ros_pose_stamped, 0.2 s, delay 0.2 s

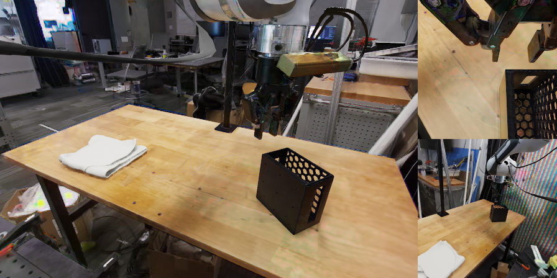R 540 -268 189, 0 1 -100, 81 -58 -1, 40. Camera 63 -371 408, 79 41 -45, 47 -88 2
pose: {position: {x: 0.5400, y: -0.2685, z: 0.1890}, orientation: {x: -0.889, y: -0.457, z: -0.002, w: 0.007}}
gripper: {position: 0.0395}

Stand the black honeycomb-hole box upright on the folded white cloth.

pose: {position: {x: 0.5069, y: -0.3264, z: 0.1485}, orientation: {x: -0.888, y: -0.460, z: 0.000, w: 0.004}}
gripper: {position: 0.0531}
